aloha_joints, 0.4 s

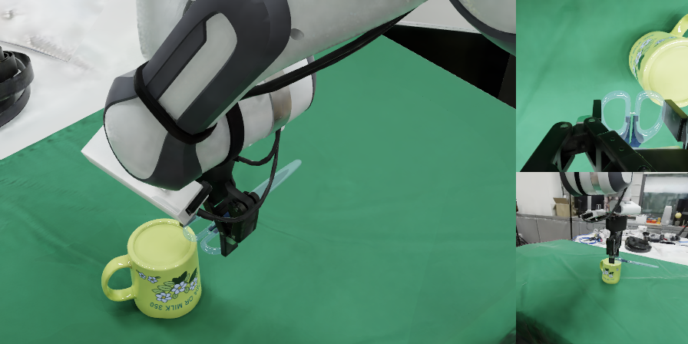R joints -12 7 6 -139 -4 146 81, 486 -57 141, -1 -2 -100, 99 10 -1, 62. Camera 1 319 813, 53 -50 -69, -68 -73 0
[-0.217, 0.118, 0.106, -2.431, -0.070, 2.543, 1.415, 0.71]

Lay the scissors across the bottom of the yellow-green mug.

[-0.147, 0.202, 0.146, -2.310, -0.063, 2.500, 1.523, 0.25]
